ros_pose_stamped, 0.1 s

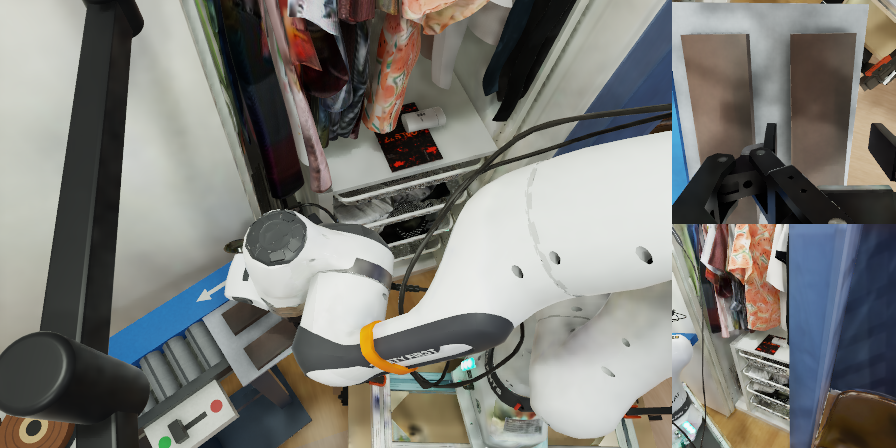R 394 -65 182, 1 0 -100, -61 79 -1, 68. Camera 322 146 968, 1 -45 -89, -100 -2 0
pose: {position: {x: 0.3940, y: -0.0651, z: 0.1817}, orientation: {x: -0.323, y: 0.946, z: -0.002, w: 0.004}}
gripper: {position: 0.0681}

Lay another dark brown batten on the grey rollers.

pose: {position: {x: 0.3948, y: -0.0645, z: 0.1788}, orientation: {x: -0.323, y: 0.946, z: -0.001, w: 0.003}}
gripper: {position: 0.0678}
